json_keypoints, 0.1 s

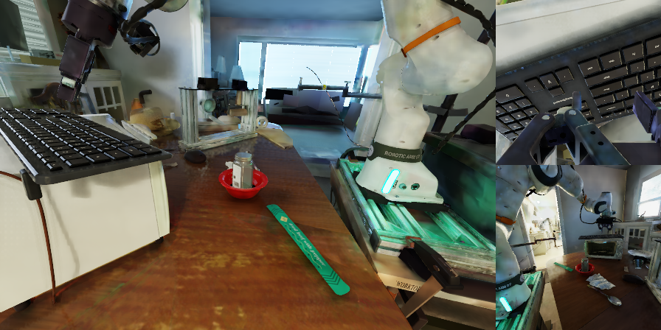R 717 342 271, 23 38 -90, -73 68 10, 56. Camera 296 646 322, 19 -89 -40, -97 -24 6
{"arm": {"points": [689.6, 296.4, 378.0, 744.5, 316.7, 266.6, 689.3, 367.8, 274.5]}}

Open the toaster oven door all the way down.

{"arm": {"points": [676.0, 283.3, 383.0, 726.9, 288.1, 266.6, 680.5, 356.7, 279.3]}}
